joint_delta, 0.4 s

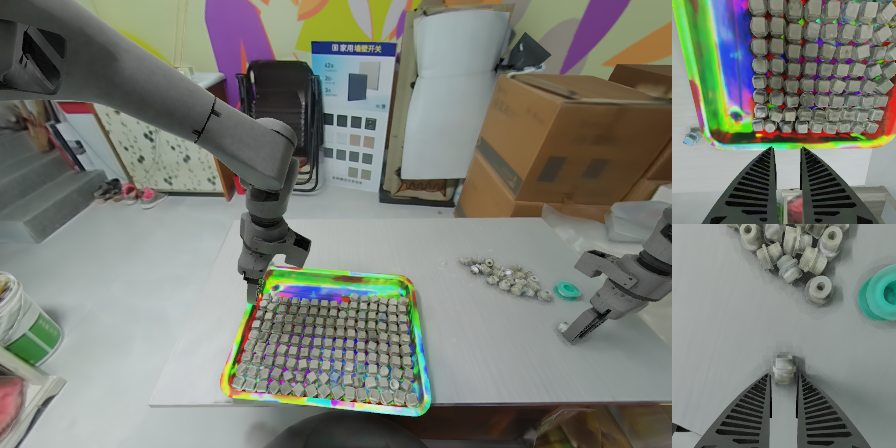R joints 56 -63 -154 -62 76 -40 44, 403 -565 23, -4 11 -99, 31 -94 -12, 33. L joints -67 25 137 -110 -56 58 -38, 453 220 119, 2 27 -96, -100 7 0, 33. Base. Camera 50 26 654, 78 0 -63, 0 -100 0

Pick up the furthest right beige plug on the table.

R486505505508505505500502 L500500500500500500500501
